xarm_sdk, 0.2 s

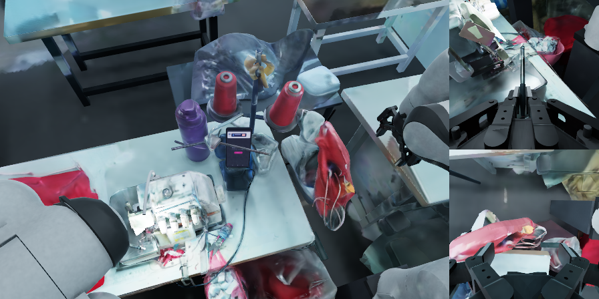R 334 -347 320, 0 -2 -100, -100 -4 0, 85. L 356 454 152, -28 -72 -63, -88 46 -13, 8. Camera 53 176 1048, 47 -13 -87, -27 -96 0
right.set_servo_cartesian([333.7, -347.2, 320.3, 179.7, -1.4, -87.7])
right.set_gripper_position(850)
left.set_servo_cartesian([356.0, 454.2, 151.8, -168.7, -49.6, -126.3])
left.set_gripper_position(82)

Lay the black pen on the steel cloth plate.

left.set_servo_cartesian([358.7, 451.1, 143.7, -167.4, -49.6, -128.6])
left.set_gripper_position(0)
